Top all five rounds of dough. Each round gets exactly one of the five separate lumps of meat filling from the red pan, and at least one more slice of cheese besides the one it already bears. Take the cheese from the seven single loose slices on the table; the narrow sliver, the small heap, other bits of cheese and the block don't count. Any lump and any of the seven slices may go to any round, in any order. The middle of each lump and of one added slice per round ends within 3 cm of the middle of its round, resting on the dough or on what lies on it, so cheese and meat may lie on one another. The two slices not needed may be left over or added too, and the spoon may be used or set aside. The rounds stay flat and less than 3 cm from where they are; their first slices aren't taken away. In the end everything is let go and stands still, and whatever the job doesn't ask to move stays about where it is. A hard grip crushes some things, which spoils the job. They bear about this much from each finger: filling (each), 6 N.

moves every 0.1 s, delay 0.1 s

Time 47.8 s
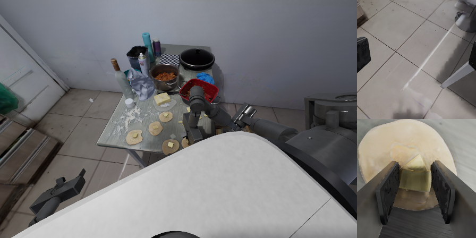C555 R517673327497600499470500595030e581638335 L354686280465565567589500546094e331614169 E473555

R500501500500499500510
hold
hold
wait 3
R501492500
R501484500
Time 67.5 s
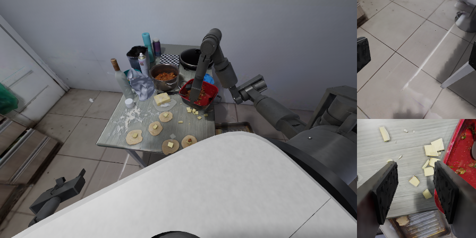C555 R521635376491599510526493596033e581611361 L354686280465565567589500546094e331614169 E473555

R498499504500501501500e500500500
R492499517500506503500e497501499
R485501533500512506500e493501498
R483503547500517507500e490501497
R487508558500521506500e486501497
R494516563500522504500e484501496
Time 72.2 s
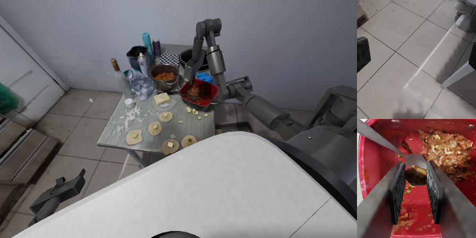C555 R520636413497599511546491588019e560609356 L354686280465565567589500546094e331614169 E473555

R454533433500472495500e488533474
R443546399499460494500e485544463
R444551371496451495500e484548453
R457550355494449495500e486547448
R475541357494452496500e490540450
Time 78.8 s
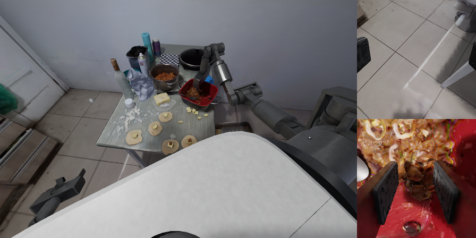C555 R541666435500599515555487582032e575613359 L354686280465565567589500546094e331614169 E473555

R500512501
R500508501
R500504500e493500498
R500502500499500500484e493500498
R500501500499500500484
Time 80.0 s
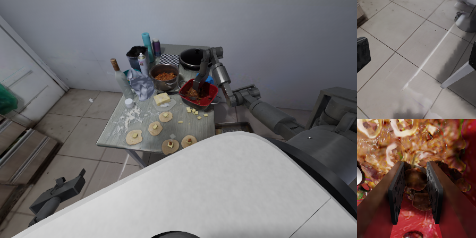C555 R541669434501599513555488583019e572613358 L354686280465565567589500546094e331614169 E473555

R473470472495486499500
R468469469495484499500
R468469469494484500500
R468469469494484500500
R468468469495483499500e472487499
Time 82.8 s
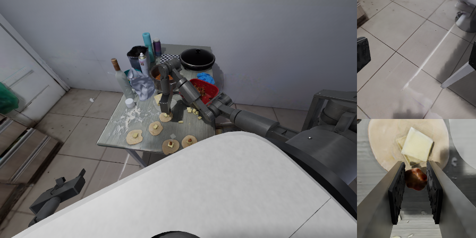C555 R481668378501600498514502599019e541618340 L354686280465565567589500546094e331614169 E473555

R490506503
R491507503
R493508502e493501493
R495510501e494503492
R497508500
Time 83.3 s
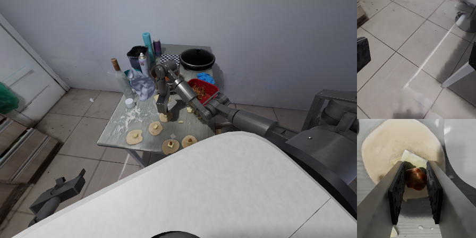C555 R477671380501600499514501599019e537617339 L354686280465565567589500546094e331614169 E473555

R499504500
R500501500500500500514
R500500500500500500514
hold
hold
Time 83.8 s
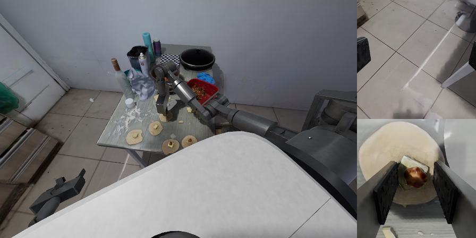C555 R477672380501600499514501599032e537617338 L354686280465565567589500546094e331614169 E473555

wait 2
R500493500
R500485500
R515472504503507501500
R529461509505514502500
R535460509505516501500
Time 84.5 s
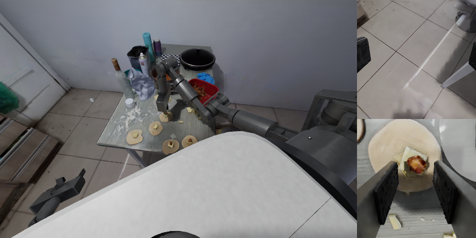C555 R482661381499600503523497597032e539617340 L354686280465565567589500546094e331614169 E473555

R534460510505516500500e507500504
R533460510505516501500e504497505
R533459509505517501500
R534458509505513500500
R533459510504510500500
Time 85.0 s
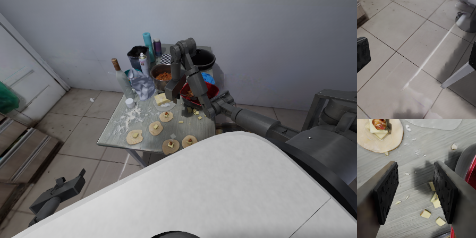C555 R501640385501599512550489586032e544615345 L354686280465565567589500546094e331614169 E473555

R533458510502506500500
R533458510
R519476506
R505493502
hold
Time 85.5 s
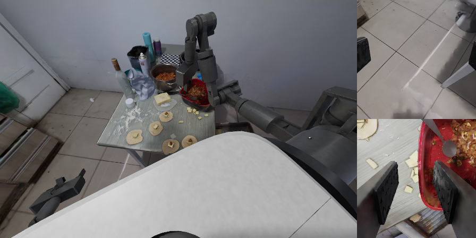C555 R514623390501599515556487582032e549607354 L354686280465565567589500546094e331614169 E473555

hold
hold
R500503506e502500501
R499511522e504500502
R499522540500500501500e507500503
R502534553e510500504
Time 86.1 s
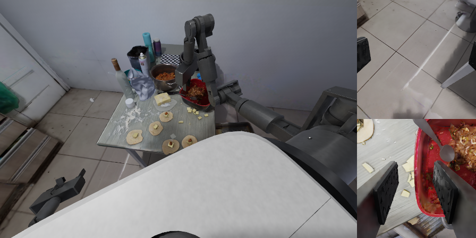C555 R512628399501599514555488583032e550607354 L354686280465565567589500546094e331614169 E473555

R506544560e512500505
R511552559e513499506
R516555553e513500505
R518551543e511500504
R516541531e509499503
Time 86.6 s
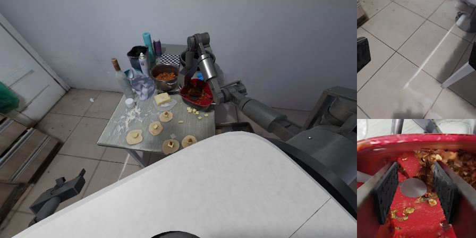C555 R519657430500599514555488583032e556607357 L354686280465565567589500546094e331614169 E473555

R510525517e505500502
R504510506e502500501
hold
hold
hold
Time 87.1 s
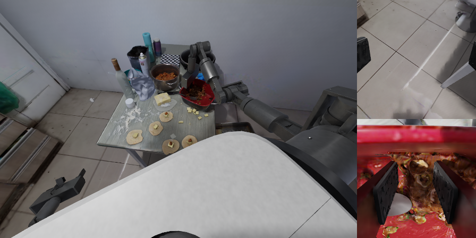C555 R521663432501599514555488583032e558608357 L354686280465565567589500546094e331614169 E473555

hold
R503505500
R505510501501499499500
R505512501
R504512501
R502512501
R501512501
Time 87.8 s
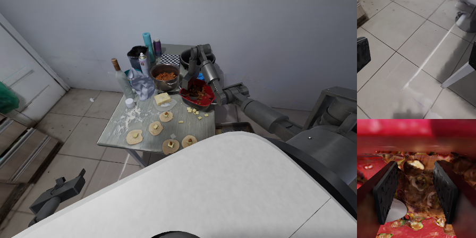C555 R523667433501599515555487583032e559609357 L354686280465565567589500546094e331614169 E473555

R500508501
R500504500
R500502500500500500484
R500500500500500500484e495499498
R500500500500500500494e495499498
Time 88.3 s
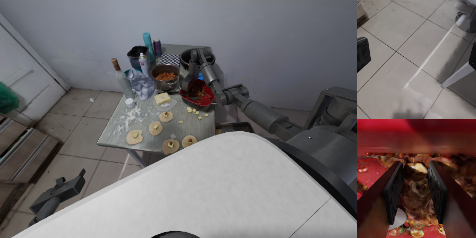C555 R523670434501599515555487583019e559610356 L354686280465565567589500546094e331614169 E473555

hold
hold
hold
R500492499
R500485498
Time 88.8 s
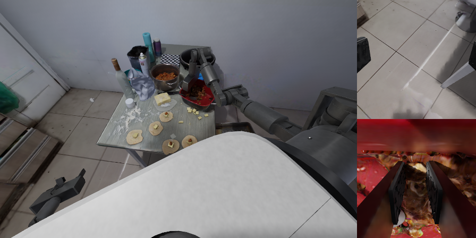C555 R524669433502599515554487583018e558610355 L354686280465565567589500546094e331614169 E473555

R499473483499492500500
R498462469498485499500
R499459465498484498500
R499459465497484498500
R499459466497483499500
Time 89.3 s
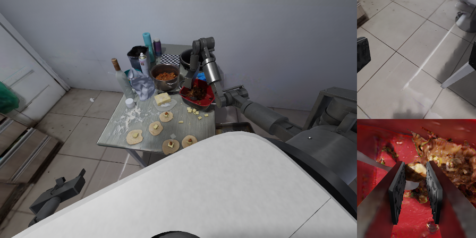C555 R523649417500599510529490595018e558611355 L354686280465565567589500546094e331614169 E473555

R499458466498483499500
R498458466498484499500e491493501
R499459466498484499500e490490502
R499477481500491500500
R500494496
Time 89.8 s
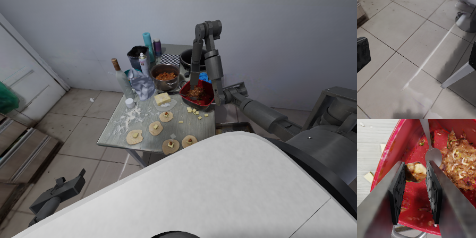C555 R522630403499600509505491600018e556609355 L354686280465565567589500546094e331614170 E473555

hold
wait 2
R482511492499494499500e491503494
R437538469498478497500e470513478
R394565435496463496500e451523458
R379576405494457497500e445525445
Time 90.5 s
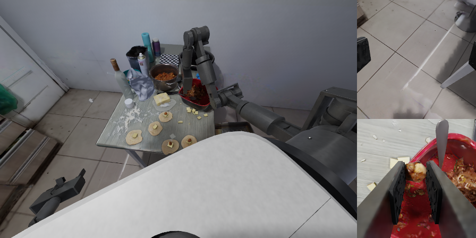C555 R498646389501600506475495597018e547612348 L354686280465565567589500546094e331614169 E473555

R431543438496475499500e468513466
R446533440497480501500e475510469
R450531442498481501500e478509471
R475516467498490500500e488504484
R496503495
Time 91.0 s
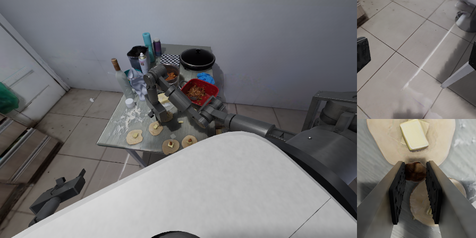C555 R468666357501600499439502579018e532619331 L354686279465565567589500546094e331614169 E473555

hold
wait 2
R496501498
R493503495
R493505494
R493506494
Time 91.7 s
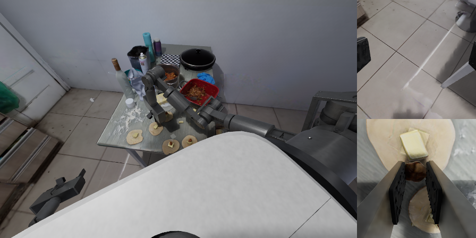C555 R466667356500600499439501579018e530619330 L354686280465565567589500546094e331614169 E473555

R493506495
R494507496
R496509497
R497510498
R499507498
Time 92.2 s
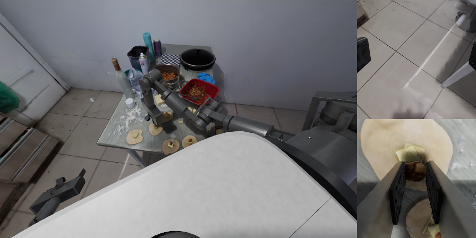C555 R463671355500600500439500579018e529619328 L354686280465565567589500546094e331614169 E473555

R500504499
R500502500500500500515
R500500500500500500515
hold
hold
